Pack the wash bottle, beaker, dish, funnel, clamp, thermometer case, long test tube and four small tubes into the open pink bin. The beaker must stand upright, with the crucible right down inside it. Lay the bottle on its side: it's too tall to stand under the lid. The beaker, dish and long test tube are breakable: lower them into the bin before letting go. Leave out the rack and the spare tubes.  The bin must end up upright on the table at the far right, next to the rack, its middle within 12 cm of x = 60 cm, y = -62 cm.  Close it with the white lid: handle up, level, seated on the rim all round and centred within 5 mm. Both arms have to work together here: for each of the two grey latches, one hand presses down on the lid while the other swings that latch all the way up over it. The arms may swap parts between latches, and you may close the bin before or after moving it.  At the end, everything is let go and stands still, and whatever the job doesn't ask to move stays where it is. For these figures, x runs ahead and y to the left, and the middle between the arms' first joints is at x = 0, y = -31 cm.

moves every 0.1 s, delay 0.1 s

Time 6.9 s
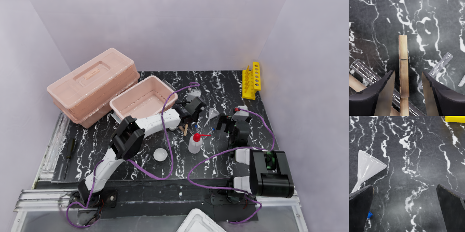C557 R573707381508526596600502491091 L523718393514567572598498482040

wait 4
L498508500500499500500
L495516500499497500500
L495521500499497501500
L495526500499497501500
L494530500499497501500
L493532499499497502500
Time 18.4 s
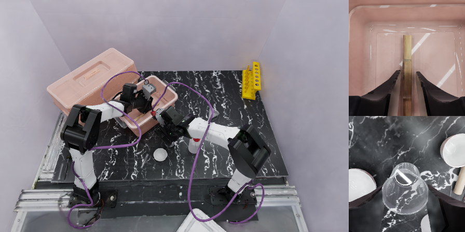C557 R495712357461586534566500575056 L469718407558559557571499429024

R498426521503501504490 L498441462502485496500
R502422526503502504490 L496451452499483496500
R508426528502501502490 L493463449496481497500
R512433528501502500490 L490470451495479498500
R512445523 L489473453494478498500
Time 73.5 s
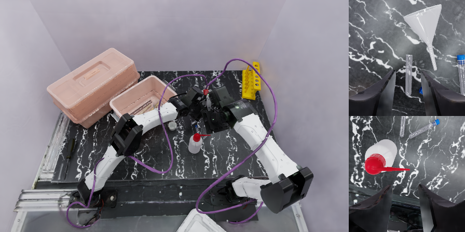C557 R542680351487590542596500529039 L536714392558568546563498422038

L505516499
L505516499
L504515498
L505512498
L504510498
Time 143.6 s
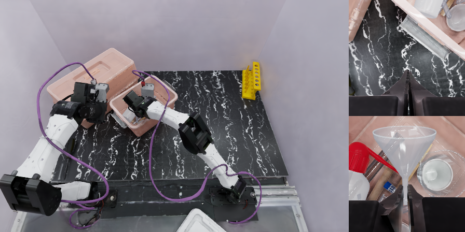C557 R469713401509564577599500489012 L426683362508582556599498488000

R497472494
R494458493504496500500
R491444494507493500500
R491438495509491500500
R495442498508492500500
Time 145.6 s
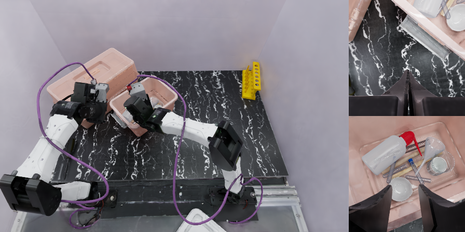C557 R464682377468548582592494540039 L426683362508582556599498488004

R493478461503476508500 L516494501505508499540
R494478458503474508500 L525491502510512498527
R493477457503473508500 L530487504514515497523
R496482461503475507500 L530486504514515496513
R497482457503473507500 L533483507516516494500
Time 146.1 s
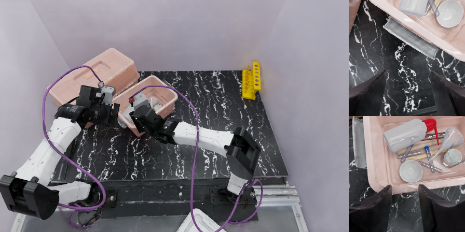C557 R466682363449548571580496560039 L432684361514580558597499477064

R497482455503472508500 L536483508516517493500
R498483460502475507500 L533485507515516494500
R499482457502473507500 L536483506515518492500
R501482455503472508500 L538481507517519491500
R502487460502475507500 L534482506515517492500
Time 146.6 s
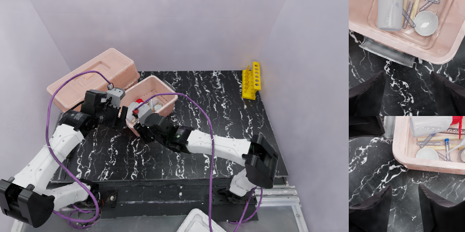C557 R469683350433548556563498577039 L442683361528572563592498461065

R504487456502473507500 L539480506516518491500
R504486455502471507500 L541478506516519490500
R505489460502474506500 L536480505514517490500
R508489457502472506500 L537479504515518489500
R510489455502470506500 L539478504515519488500
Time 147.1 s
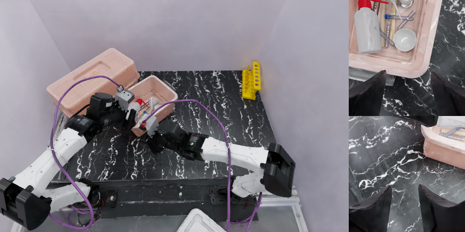C557 R474683337421547539544499590039 L453682362545563563583497444065

R509493461502474505500 L535479503514517490500
R514493459501472505500 L532484505512514491500
R517495458501471504500 L527491508510511492500
R516498464501475503500 L521495508508508494500
R519499461501473503500 L519505508506506495500
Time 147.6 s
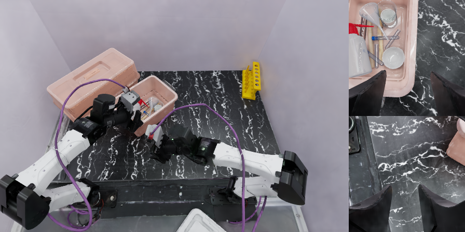C557 R479683325413546517519500598039 L462682364558553561574497433065

R521500458500471503500 L517510509506505496500
R518502464500475503500 L515507508506504496500
R517503459499474503500 L514509509506504496500
R515504454500473503500 L514508510507503496500
R514506457499475502500 L513505509507503496500
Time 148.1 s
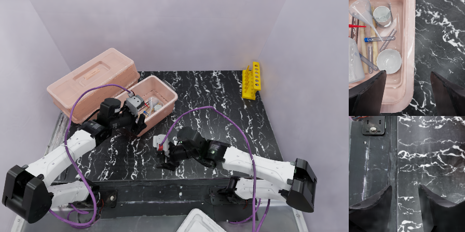C557 R485684315411545496496500600039 L465690365560553560572496431065

R512507452499475502500 L513508508506503496500
R508507447499474503500 L512507510506502496500
R506508449499476503500 L511505510506502496500
R505508448499478503500 L510499508506502496500
R504508449499479503500 L508494505505502496500
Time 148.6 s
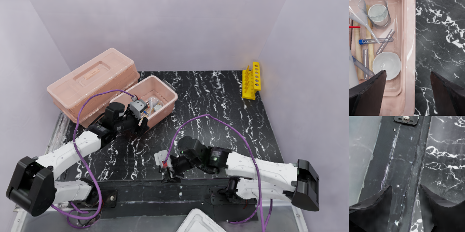C557 R489689301415548476474501596039 L467697367561552560571497430065

R503506453500481504500 L506493503504501497500
R503505454500482505500 L506493502503501497500
R503505456500483506500 L506493502503501498500
R503503460500485506500 L505493502503501497500
R505504459500485505500 L504494502503501498500
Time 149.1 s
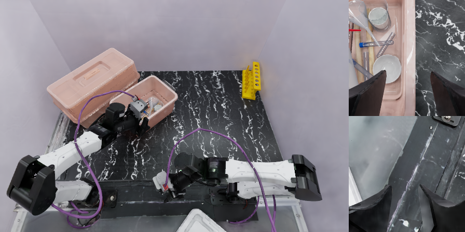C557 R491695283424550459454503589039 L468697368562550561571498430065

R506504459500485505500 L503495502
R507504461499486505500 L502496501
R510506460498486504500 L502497500
R511507460498486504500
R511505463498487504500
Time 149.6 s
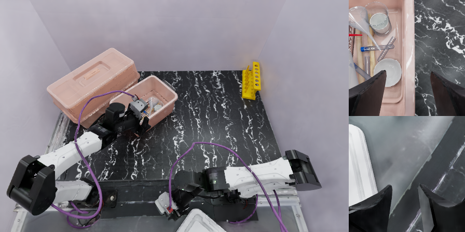C557 R494700269432551448440501580039 L469696368563548562571499429065

R513506462498486504500
R514507463498487504500
R515508464497487503500
R514510469497489503500
R510510476497491503500
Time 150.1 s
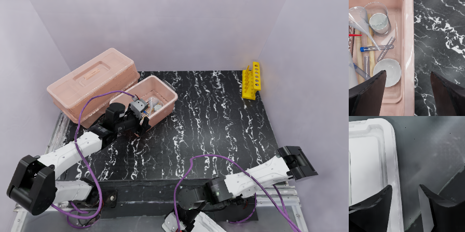C557 R501705255441552438428500569039 L469696368563548562571498429065

R508510480497492503500
R506507482497493503500
R504502486496494504500
R502501490496496504500
R501502493496496504500
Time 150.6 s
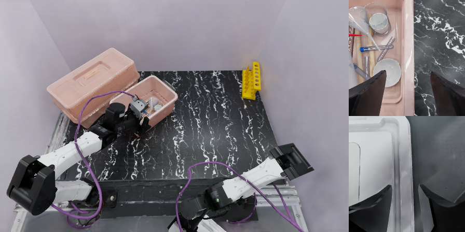C557 R504710250445553435424500565039 L469696368563548562571498429065

R501504493496497503500
R501505493496496503500
R501504493496496503500
R501503493496496503500
R501499493496496504500
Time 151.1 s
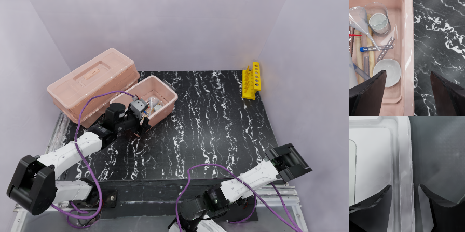C557 R504714250445553436424500565039 L469696368563548561571498429065

R501496493496496504500
R501495493496496504500
R502495493496496503500
R503496494496496502500
R504497494496496502500
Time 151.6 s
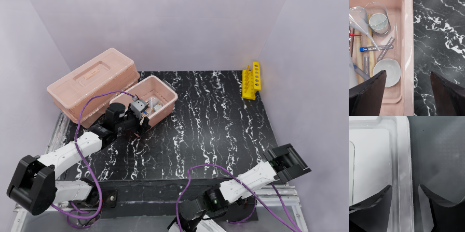C557 R503714250444552435424499565039 L469696368563548561570498429065

R503496494497496502500
R503496494497496501500
R501495496498497501500
R501496497
R500497499
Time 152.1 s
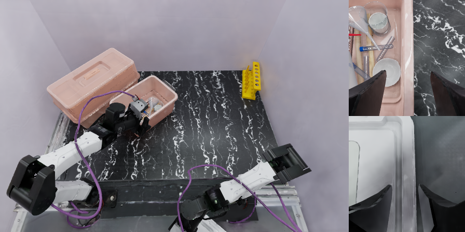C557 R504714249446550432422500563039 L469696368563548561570498429065

R499498500
R499498501
R498498501
R498498501
hold
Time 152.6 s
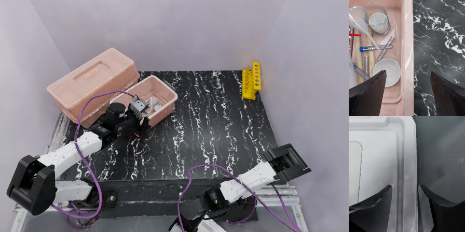C557 R504714249446549432422501562039 L469696368563548561570498429065

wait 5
R497504502
R496508503
R495511504
R496512503
R499513502
R501513500
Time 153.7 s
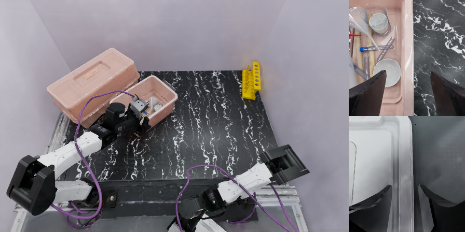C557 R503715249445550432422500563039 L469696368563548561570498429065

R503515500
R504517501
R504515501
R504511501
R504508501
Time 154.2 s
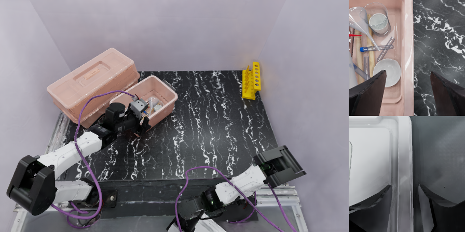C557 R502718249445549432422500563039 L469696368563548561570498429065

R504507501
R505508502
R506509502
R505508502
R503506501
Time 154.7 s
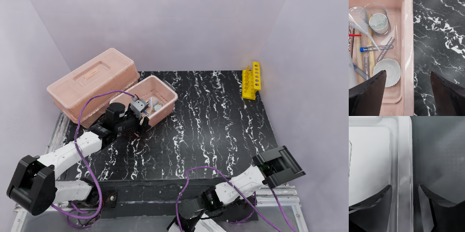C557 R502719249445549432422500562039 L469696368563548561570498429065

R502503500
R502502500
R502502500
R502502500
R502502500
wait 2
R501501500500500500484 L500500500500500500460
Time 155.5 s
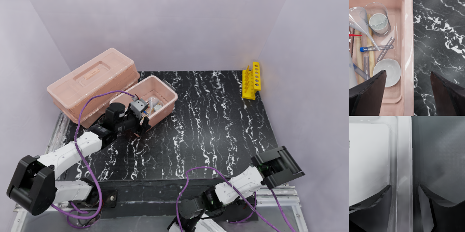C557 R503720249446549432422500562039 L469696368563548561570498429065

R501501500500500500484 L499500500499500500460
R500500500500500500489 L499500500499500500460
R498499501 L499501500499500500480
R498499501500501501484 L499501500500500500485
R498499500500501500484 L499502500500500500493
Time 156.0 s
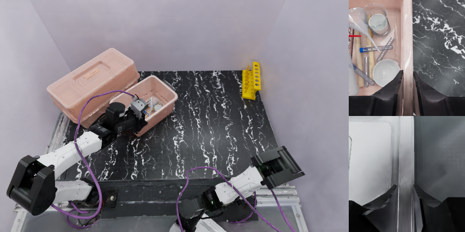C557 R503720249447549431421501561021 L469695368563548561570498429014

R498499501500501500489 L499502500500500500494
R498499501500501500490 L499502500500500500494
R498499501500501500490
R498499500500501500490
R498499501
R498499501
L503502500
L506501501
R498488500 L509501502
R499477500 L511501504
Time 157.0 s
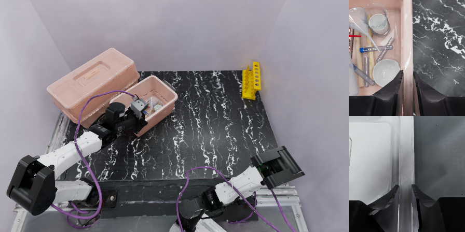C557 R503720249447549431421501561018 L469695368563548561570498429014

R499463500 L514501506500501500490
R498450499 L517501508
R498456498 L515501507
R500458499 L517501507
R504462501500500498490 L518501507499501499490
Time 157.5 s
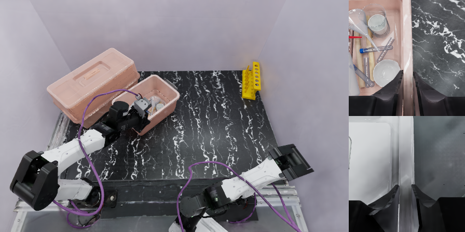C557 R502708250445548432422499563018 L472695370563547561570499428013

R504466501 L517501507
R500457504499502501490 L521501508498502499490
R498454508499504501490 L523501508498502499490
R497459508499504501490 L522501508498502499490
R495456513498507501490 L524501508499502499490
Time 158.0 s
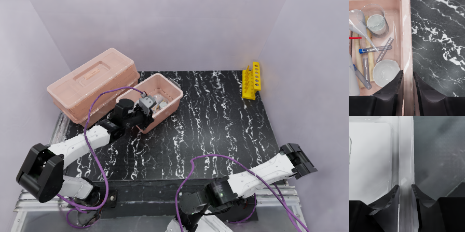C557 R502696252444551435424500565018 L478695373564548560569500427014

R495457517498509501490 L526501509499503498490
R496461517498509501490 L526501509499503498490
R495459521498512502490 L530501510499503498490
R495460525497514501490 L532501510499503499490
R494463525497514501490 L531500509499503499490
